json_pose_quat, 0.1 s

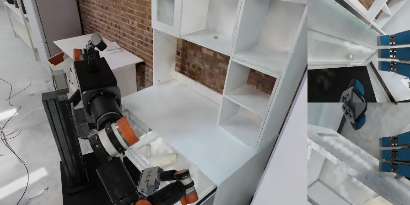R 169 -512 -67, 56 -26 -79, 8 -93 36, 54, tips -100 -59 140, -109 -126 141, -83 -144 139, -56 -159 135. L -79 102 -82, 68 -15 -71, 49 -64 60, 54, tips -101 60 139, -108 129 141, -80 143 138, -50 154 133. Camera -115 -1162 1019, 31 77 -56, 93 -37 0
{"right": {"position": [0.169, -0.512, -0.067], "rotation": [0.165, 0.940, 0.093, 0.283], "gripper": 0.054, "thumb": [-0.100, -0.059, 0.140], "index": [-0.109, -0.126, 0.141], "middle": [-0.083, -0.144, 0.139], "ring": [-0.056, -0.159, 0.135]}, "left": {"position": [-0.079, 0.102, -0.082], "rotation": [0.221, 0.851, 0.365, 0.307], "gripper": 0.054, "thumb": [-0.101, 0.060, 0.139], "index": [-0.108, 0.129, 0.141], "middle": [-0.080, 0.143, 0.138], "ring": [-0.050, 0.154, 0.133]}}

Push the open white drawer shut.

{"right": {"position": [0.199, -0.503, -0.066], "rotation": [0.165, 0.940, 0.093, 0.285], "gripper": 0.056, "thumb": [-0.099, -0.059, 0.140], "middle": [-0.083, -0.143, 0.139]}, "left": {"position": [-0.061, 0.083, -0.116], "rotation": [0.158, 0.835, 0.362, 0.383], "gripper": 0.057, "index": [-0.107, 0.128, 0.140]}}
